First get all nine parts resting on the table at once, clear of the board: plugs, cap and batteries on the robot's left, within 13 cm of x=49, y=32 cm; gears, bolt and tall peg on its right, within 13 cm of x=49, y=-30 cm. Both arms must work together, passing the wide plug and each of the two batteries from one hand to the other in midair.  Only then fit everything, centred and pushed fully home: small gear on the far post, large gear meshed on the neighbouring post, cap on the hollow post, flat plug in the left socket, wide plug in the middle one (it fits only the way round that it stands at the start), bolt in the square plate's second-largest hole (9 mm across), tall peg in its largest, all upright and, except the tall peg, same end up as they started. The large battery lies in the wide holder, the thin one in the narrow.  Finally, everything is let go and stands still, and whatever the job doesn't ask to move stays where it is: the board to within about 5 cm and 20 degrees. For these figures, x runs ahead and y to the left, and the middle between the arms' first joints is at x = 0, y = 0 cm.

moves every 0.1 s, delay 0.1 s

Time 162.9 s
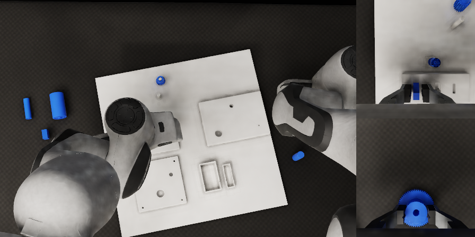C578 R586777321500600500600500493033e575642243 L482777296500600498598500519017e463633234

R500492496500500500490 L497492494
R499484493500500500491 L496484491
R492468493500499500491 L495464491
R485453493500497500490 L495444491
R458453492499492500490 L476432497
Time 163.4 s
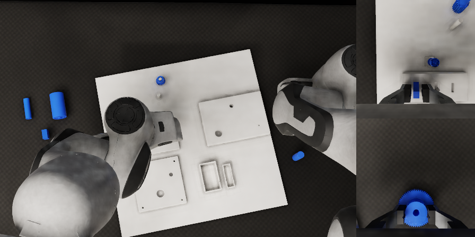C578 R586775322500600501600500493033e575641242 L482775296500600498598500519017e462632232

R434458490498487499490 L458427502
R415472489498484498490 L433450508
R407484489498482497490 L416476513
R408492489498483496490 L409502515
R413495491498484496490 L411518517
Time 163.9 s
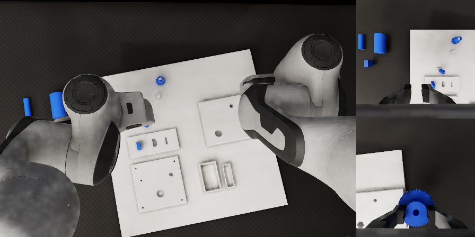C578 R559764322497600502599503511033e568635236 L463757301499600500598501520017e455624221

R416495495498484496490 L416524522500502498518
R418495500499484496490 L420527529501502498518
R418497504499484496490 L426530533501502498509
R416501506499484495490 L430531534
R420506508499485495490 L445531532
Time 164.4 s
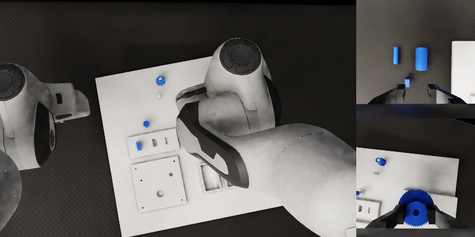C578 R524761319496600501594504533033e557636234 L430764308499600498598501519036e445629229

R424510510499486495490 L458530529
R440516513500489495490 L477527524
R453520515500492495490 L489523520
R473522516500496495490 L498515514
R486522516500499495490 L500507510502501499500
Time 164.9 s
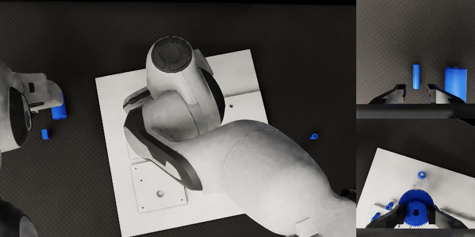C578 R498764320495600500587504549033e548643238 L415774316499600498598502519035e438639239

R495516513500500495490 L501502506503501499500
R499510509500500494490 L501499505503501499500
R500505506500500494490 L501499504503501498500
R501502504500501495490 L501499503
R501501503500501495490 L500500502
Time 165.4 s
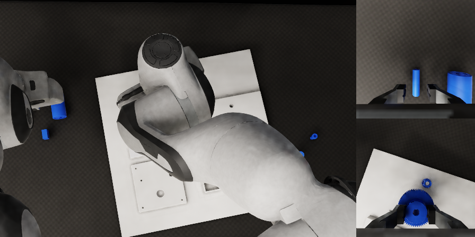C578 R495769324495600500586504550033e546649242 L415775317499600499598501519035e438641241

R501501502500501495490 L500501502
R501502502500501495490 L499501502
R501502502500501495490 L499501502
R501503502500501495490 L499502503
R500503502501501496490 L499502503
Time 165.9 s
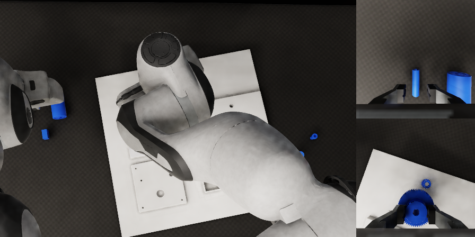C578 R495769324497600499587503550033e545649242 L415775317499600499598501519035e438641241

R499503502501500497490 L499502503
R498502501 L498502503
L499502503
R500501501 L499502502
hold
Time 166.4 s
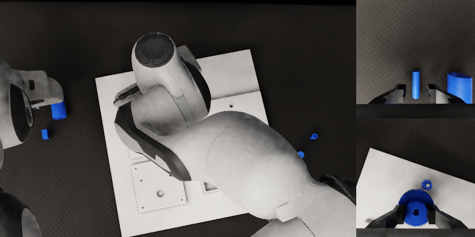C578 R494770324499600500587501550033e545651242 L415776318500600500598500518035e438641242

hold
R502499501
R502499500
hold
hold
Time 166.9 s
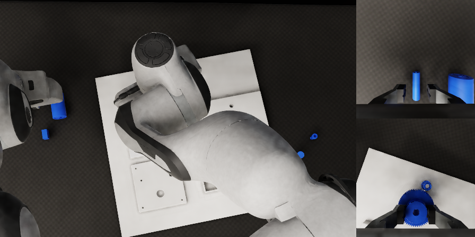C578 R494770325499600500587500550033e544651242 L415776318500600500598500518035e437641242

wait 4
R500499500 L500502498
L500505497
R500500500 L500507496
L501509495
R499501500 L500508496
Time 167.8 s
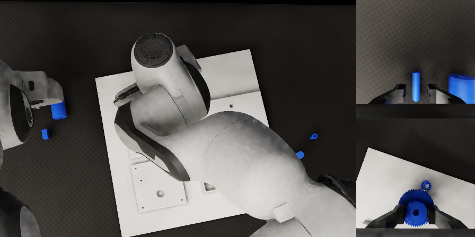C578 R494770325500600500587500550033e544651242 L415777318500600500598500518035e437642242

L500506497
R499502500 L500503498
R499502501
R499502501 L500501499
R499503501
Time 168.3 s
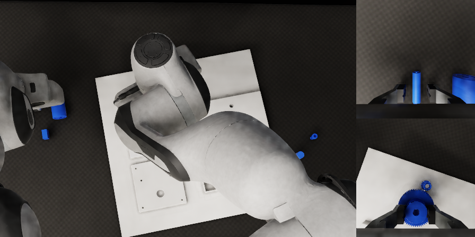C578 R494770325500600500587500550033e544651242 L415779318500600500598500518035e437643243

R499503501 L500501500
R499504501 L500502500
R499505501 L500502500
R499505502 L500502500
R498504502
R498503502 L500501501
R498502502 L500501501
R499502502 L500501502
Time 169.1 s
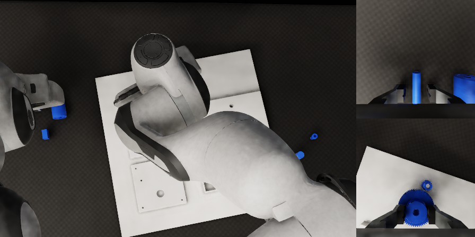C578 R494771324500600500587500550033e544652243 L415779318500600500598500518035e437643243

R499502502 L500501502
R499502502 L500501502
R499502501 L499501502
R499502501 L499500502
hold
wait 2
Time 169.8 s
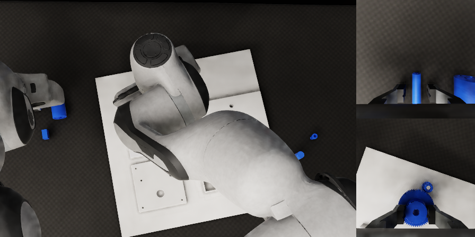C578 R494772325500600500587500550033e544652243 L415780318500600501598500518035e437643244

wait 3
R501502500
R501504500500498500490
R501506499
R501508499500497500490
R501509499500496500490
R501509499500496500490
R501509499500496501490
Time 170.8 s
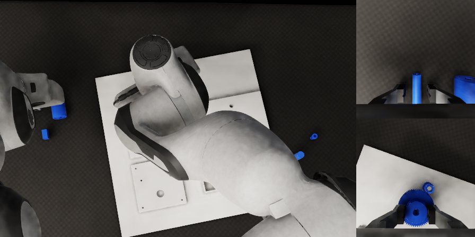C578 R494774325500600501586499551033e543653243 L415780318500600501598500518035e437644244

R501508499499495501490
R501508499499495501490
R501507499499495501490
R502508498499495501490
R502509498499494501490
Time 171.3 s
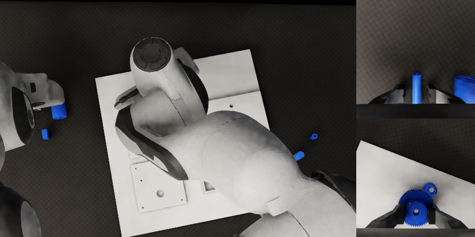C578 R494775325500600501585499553033e543654244 L415780318500600500598500518035e437644244

R502511497499494501490
R502513497499494501490
R502513497499495501490
R503513497499495501490
R503513497499496501490
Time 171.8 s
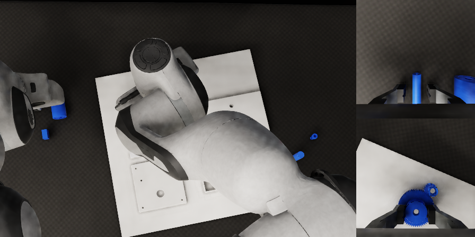C578 R494776325500600501583499556033e543654244 L415780318500600500598500518035e437644244

R503513497499496501490
R503513496499497501490
R503513496499497501490
R503513496499497501490
R503513496499497501490
R503508496499497501490
R503502496499497501490
R503502496499497501490
R503502496498497501490
R503502496499497501514
R503502496498497501514
R503502496498497501512
R503501496499497501500
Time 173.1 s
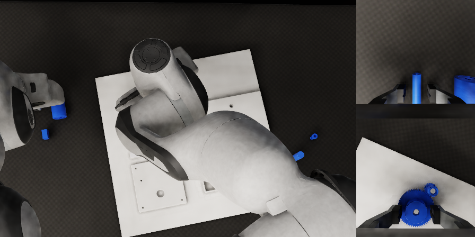C578 R494776325501600501582499557045e543654244 L415780318500600500598500518035e437644244

R504492493
R505483491
R513468488499501501500
R520453486499503501500
R544453479499509501500
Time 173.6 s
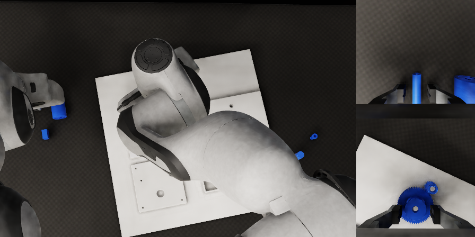C578 R495774324500600501582499558045e545652243 L415780318500600500598500518035e437644244

R566459470499514500500
R583472462498519501500
R591483458499522501500
R592490456499524502500
R590492456500525502500
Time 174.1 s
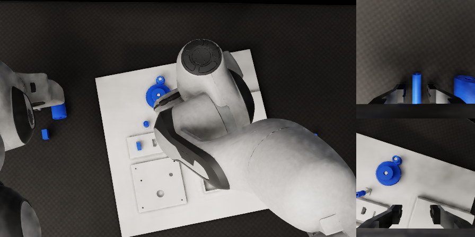C578 R523766317502600500590498543045e556638236 L415780318500600500598500518035e437644244

R587492457500525502488
R586491459501525502488
R585490460501525502500
R584490461501525502506
R579492464501523502500
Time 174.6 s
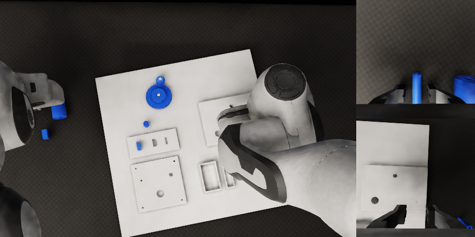C578 R555767307502600499598498520031e566631231 L415780318500600500598500518035e437644244

R575494468502522502500
R560499477502518502500
R548503485502514502500
R527507494502509502500
R513510502502506502500
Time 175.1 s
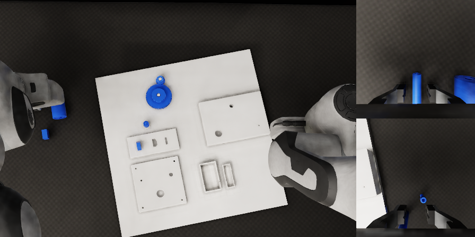C578 R581768298502600499600498498031e574628228 L415780318500600500598500518035e437644244

R503509504501504502500
R499509504501503501500
R499507505501503501500
R499504506501503501500
R499503507501503501500
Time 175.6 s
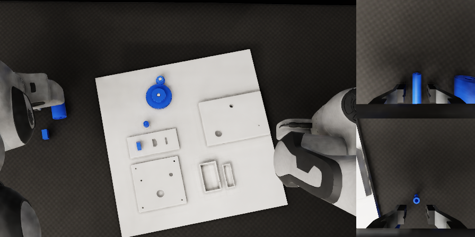C578 R583770298501600499600499496031e576629229 L415780318500600500598500518035e437644244

R499503507501503501500
R499503506
R499504505
R499504504
R499503504
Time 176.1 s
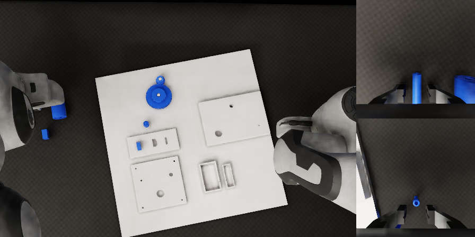C578 R584771299501600499600499495031e576630230 L415780318500600500598500518035e437644244

R500503504
R500503504
R500503504
R500503503
R499502502
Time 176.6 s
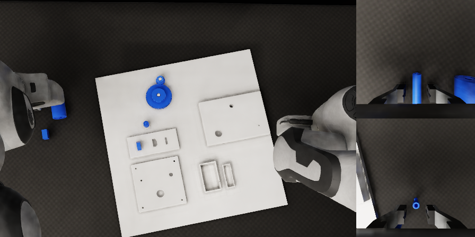C578 R584771300501600500600499493031e576630231 L415780318500600500598500518035e437644244

hold
hold
hold
hold
hold
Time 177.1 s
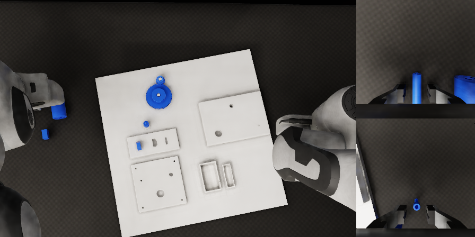C578 R583772300500600500600500493031e575631231 L415780318500600500598500518035e437644244

hold
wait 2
R502504499
R502509498
R501512498
R501513498
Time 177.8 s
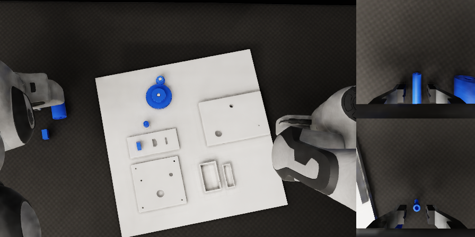C578 R584773300501600500600499493031e575631232 L415780318500600500598500518035e437644244

R501510499
R500506500
R500502501
hold
R499499502
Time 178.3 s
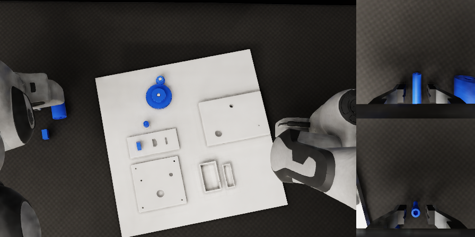C578 R584776299501600500600499493031e575633234 L415780318500600500598500518035e437644244

R499500501
hold
R499501501
hold
R499502501
R499502501
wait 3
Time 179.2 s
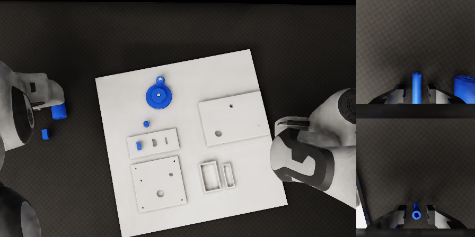C578 R584776300501600500600499493031e575634235 L415780318500600500598500518035e437644244

hold
hold
hold
hold
hold
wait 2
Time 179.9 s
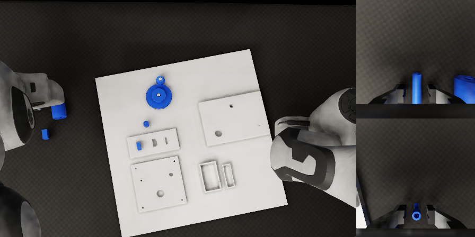C578 R584777300501600500600499493031e575634235 L415780318500600500598500518035e437644244

R500500500500500500483 L500501500500500501481
R500500500500500500483 L500501500500500501481
R500500500500500500487 L501501500500500501489
L501500500
R500492496500500500495 L502493497500500500494
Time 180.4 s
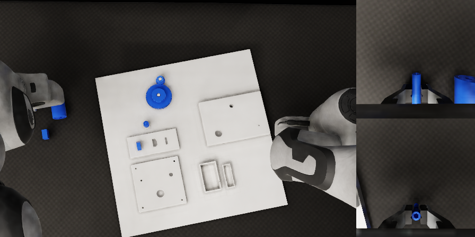C578 R584777300500600500600500493012e575634235 L415780318500600500598500518013e437643243

R500484493500500500495 L502485493500500500495
R503466494 L501466493500500500495
R506447496 L501449494
R517447501 L517437490
R528452505 L533431484
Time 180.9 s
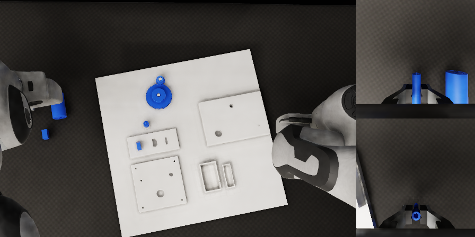C578 R584772301500600500600500492011e576632232 L415772317501600500598499518013e439639239

R531467504 L556450473
R530481503 L573470465
R519491499 L582491460
R510495497 L584504460
R503496496 L582509463
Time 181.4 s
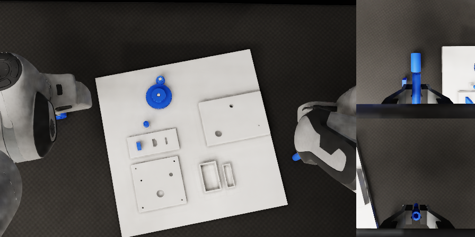C578 R593763305499600502600501492011e579628227 L438757309501600499599499517013e448626225

R501496496 L580509466
R501496496 L579508468
R501496496 L579506469502499501490
R501496497 L580505469502499501490
R501496497 L580504470503499501490
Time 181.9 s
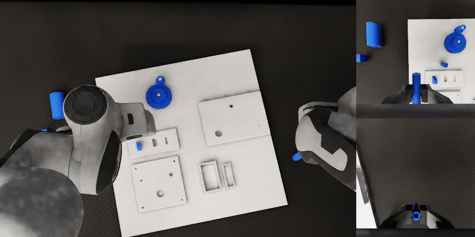C578 R594763304499600500600501493011e579628227 L474761294501600498599500517013e458624220

R501496498 L580504470503498501490
R499496498 L581505471503498501490
R498496498 L581506471
R498496499 L582508472
R499497498 L578512477
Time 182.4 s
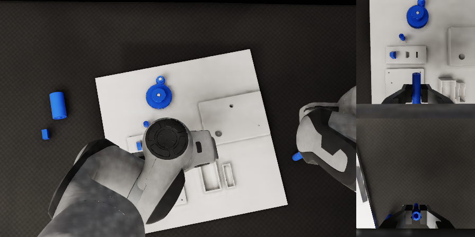C578 R594762304500600500600500494011e579628226 L503762282499600499598501518013e467624218

R499499498 L576517482
R500500498 L564523493
R500501497 L554528501
R500501497 L538531510
R500501498 L526532516
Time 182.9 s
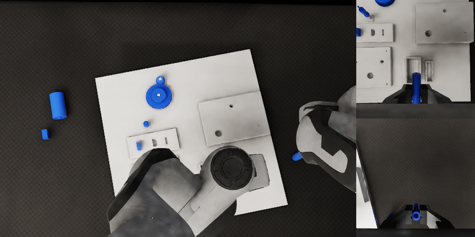C578 R594761304500600500600500493011e578627226 L526765272499600500598501517013e477627217

L516526517
L511519516
L509513513
L509509511
L508508510
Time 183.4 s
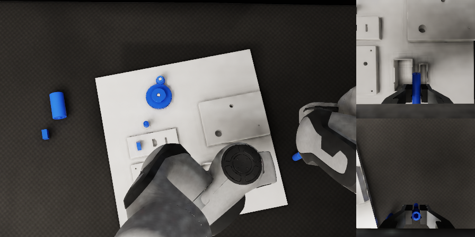C578 R594762304500600499600500493011e578627226 L530771274499600499598501518013e481631222

L508508509
L507509508
L506509506
L504507504
L502504502
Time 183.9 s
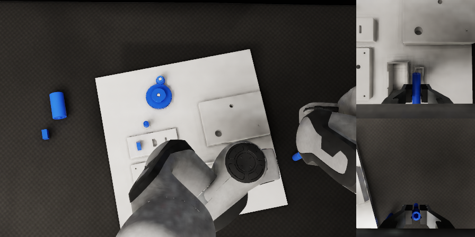C578 R594761304500600499600500493011e578627226 L532772276499600501598501519013e482633224

hold
L500498500
L500498500
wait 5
L500499500
hold
hold
L501499501
hold
L501500501
hold
L501501501
hold
L501501501
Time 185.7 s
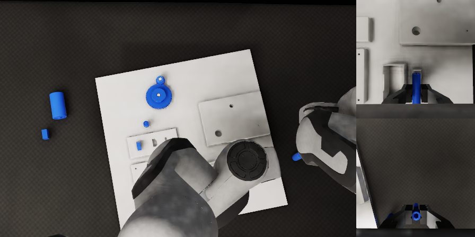C578 R594762304500600500600499493011e578627226 L533774277499600501598500519013e483634225

L501502501
L501503501
L501504501
L501505501
L501505500
L501506500
L501507501
L501507501
L501508500
L501508501
L501508501
L501508501
L501508501
L501507501
L501505501
L501503501
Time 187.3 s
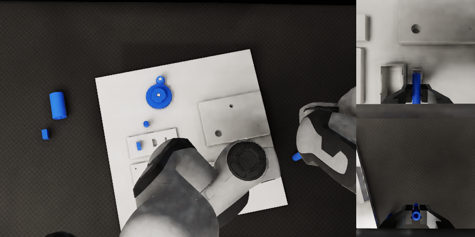C578 R594762304501600500600499493011e578627226 L533775277499600501598500519013e484635226

L500502501
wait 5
L500500502
L499500503
L498500505
L497500505
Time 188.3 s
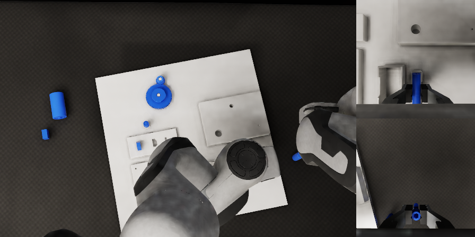C578 R594762304500600500600500493011e578627226 L533776278500600501598500519013e484636226

L497501505
L497502505
L497502505
L497503505
L497504506
L497505506
L497505506
L497505506
L497505506
L497505506
L496504506
L496503506
L496502506
L496502506
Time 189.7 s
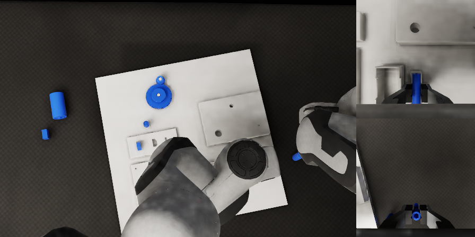C578 R594762304500600500600500493011e578627226 L533777278500600500598500519013e484636227

L496502506
L497496501
L498490497
L498490497
L498490497
L498490497500500500514
L498490497500500500507
L498489497500500500506
L496491495
L494484492
L492478488
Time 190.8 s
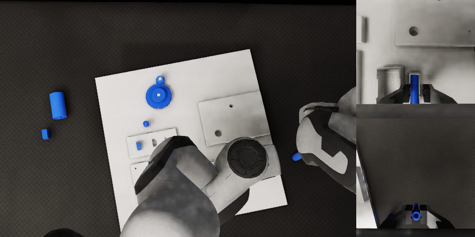C578 R594762304500600500600500493011e578627226 L533775279500600501598500519020e483635226

L486466490
L481456493
R490500497500497500490 L458462500
R481501494500495500490 L437471505
R462501488500491500490 L420487508
